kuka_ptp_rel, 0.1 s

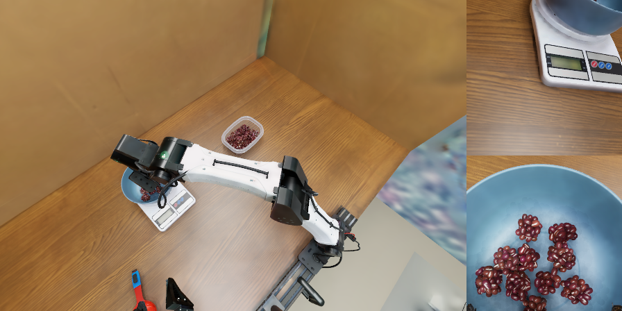R joints 32 129 126 -54 7 11, 502 31 180, 53 18 -83, 32 -95 0, 52. L joints -7 16 10 -18 11 -19, 232 190 148, 87 -28 -40, -13 -92 38, 89. Camera 152 25 766, 33 -33 -88, -68 -73 1

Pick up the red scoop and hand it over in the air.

R: GRIP(51.2)
L: PTP_REL {A1 0.52, A2 5.69, A3 3.94, A4 -4.94, A5 -1.82, A6 0.26}
